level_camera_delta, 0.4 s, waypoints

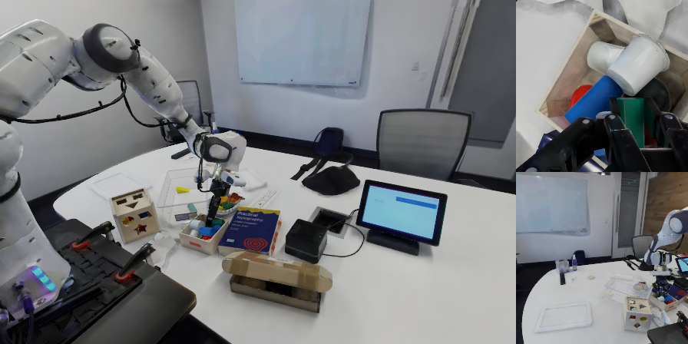R -209 588 763, -37 87 -33, -14 30 94, 28. Camera 660, -2 45 89, 100 4 0

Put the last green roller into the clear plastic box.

R481433509502501499472
